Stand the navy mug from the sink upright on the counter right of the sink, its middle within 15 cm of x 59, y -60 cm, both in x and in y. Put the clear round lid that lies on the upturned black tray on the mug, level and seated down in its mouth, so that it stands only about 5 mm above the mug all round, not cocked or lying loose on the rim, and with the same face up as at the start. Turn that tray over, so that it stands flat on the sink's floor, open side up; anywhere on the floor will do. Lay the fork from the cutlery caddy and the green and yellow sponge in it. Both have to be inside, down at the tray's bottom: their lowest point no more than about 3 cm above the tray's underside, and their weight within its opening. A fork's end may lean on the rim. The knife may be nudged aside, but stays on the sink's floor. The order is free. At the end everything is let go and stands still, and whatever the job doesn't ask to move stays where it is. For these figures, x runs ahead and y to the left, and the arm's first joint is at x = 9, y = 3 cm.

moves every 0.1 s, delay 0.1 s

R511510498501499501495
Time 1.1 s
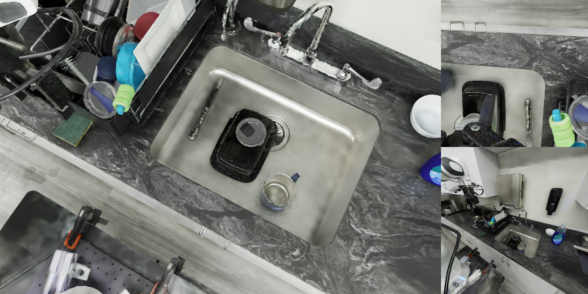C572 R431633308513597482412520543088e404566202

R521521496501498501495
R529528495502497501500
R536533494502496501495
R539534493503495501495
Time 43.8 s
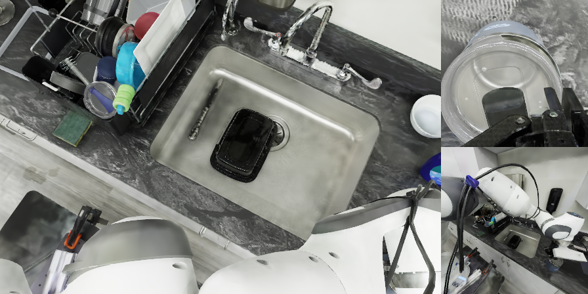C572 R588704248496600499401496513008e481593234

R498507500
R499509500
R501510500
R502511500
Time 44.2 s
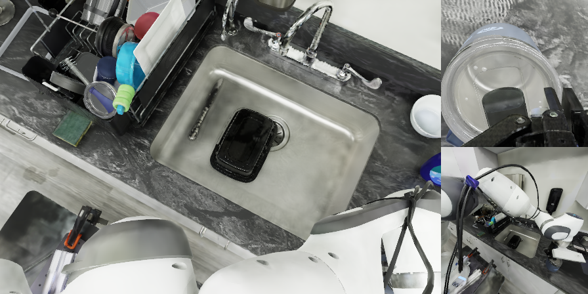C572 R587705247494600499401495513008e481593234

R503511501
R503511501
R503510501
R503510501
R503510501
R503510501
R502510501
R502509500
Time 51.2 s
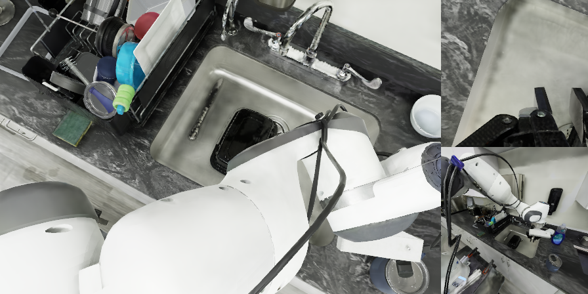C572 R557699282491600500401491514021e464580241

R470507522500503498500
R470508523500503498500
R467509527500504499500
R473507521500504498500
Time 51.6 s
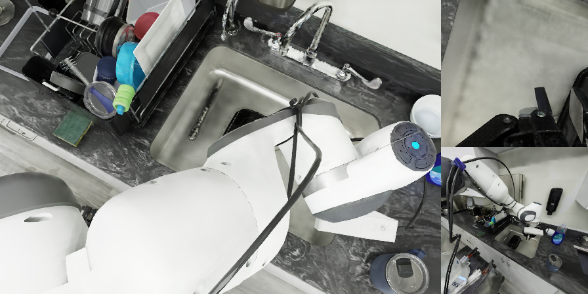C572 R549702290490600500402490514021e462579243

R472509523501504499506
R471510525501505499506
R468513528502506500500
R474510523502505499500
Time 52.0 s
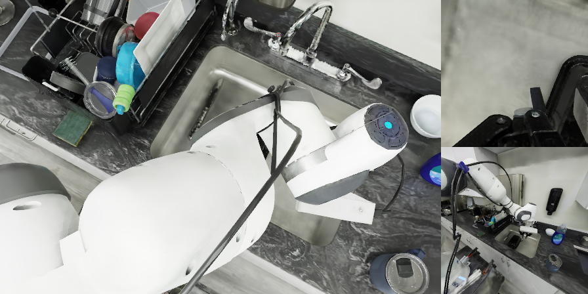C572 R542705298489599500402489516027e461579245

R473512525502506500500
R473515527503507501500
R471518531503508502500
R477516525502506501500
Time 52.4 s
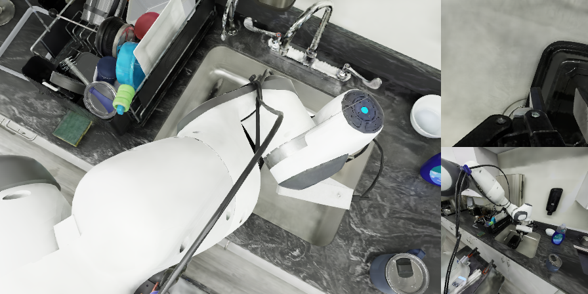C572 R533708306486599502403486520027e460579247

R477519526502506501506
R477521528502507501506
R474523532503508502500
R479520526502507501500
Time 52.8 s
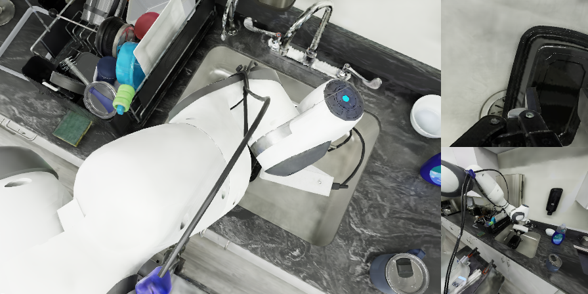C572 R526712314483598503404483523034e460580250

R478520527502507501500
R478521528502507501500
R475522533503508502500
R480519526502506501500
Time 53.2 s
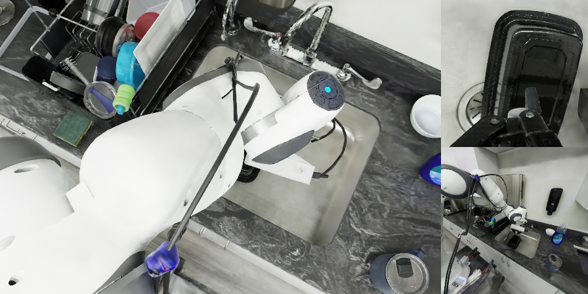C572 R519717322480598506406479527034e460582254

R480520527502507502506
R479520529502507502506
R477522534502508502505
R483518529502507501500
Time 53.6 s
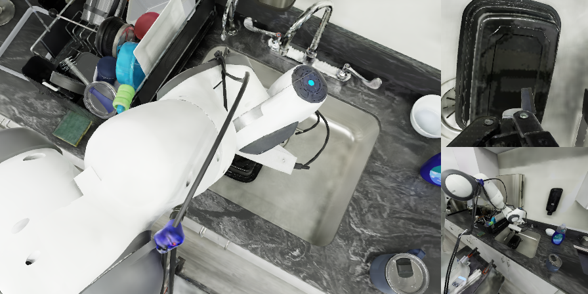C572 R511721330477597508408475530040e461585257

R482520530502507501500
R482521532502507502500
R479523535502508502500
R484519529502507502500
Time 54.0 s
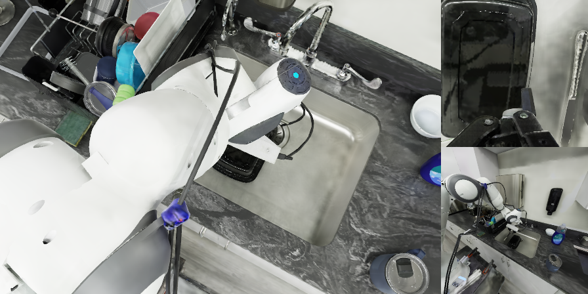C572 R504725338474596510410472533040e462588261

R483521530502507502506
R482523531502507502506
R479525534502507502505
R484522528501506501500
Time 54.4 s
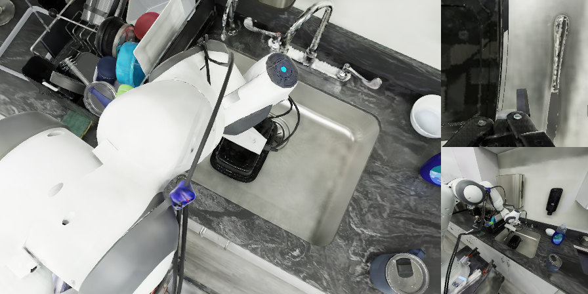C572 R497730346471595512412468536047e463591265

R486526523501506500500
R491527517501506500500
R493528513501505500500
R494527511501505500500
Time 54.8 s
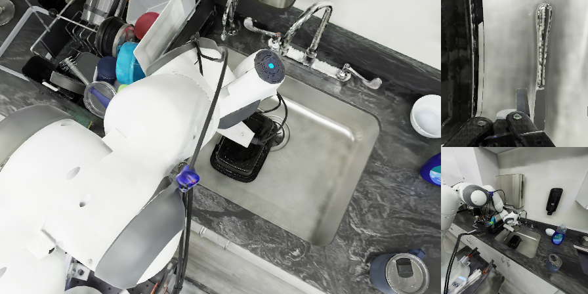C572 R492736351469594514414466538047e464595268

R495524510501504499500
R497518509500504499500
R498516507500504499500
R499514505500504498500
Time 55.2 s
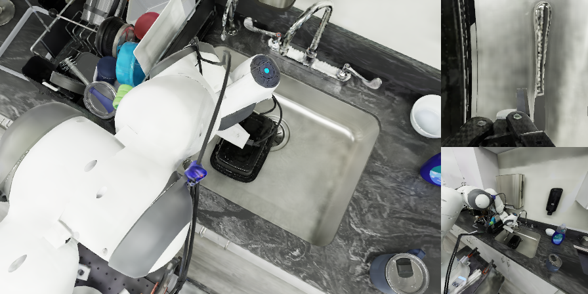C572 R491741353468594514415465539047e465599270

R500515504500503498500
R500515503500503498500
R499516503500503498500
R500515502500503498500
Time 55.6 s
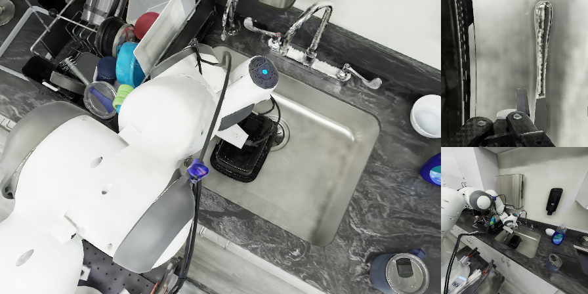C572 R490743353468594514415465539047e465600271

R500512502500503498500
R501509502500503498500
R501507503501503498500
R501506503501503498500
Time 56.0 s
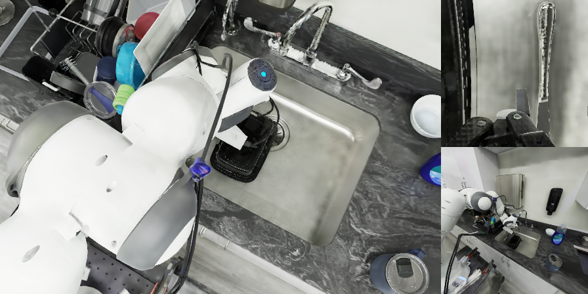C572 R490745353468594514415465540047e466602272

R501506502501503498500
R500505501
R499504499
R499502498
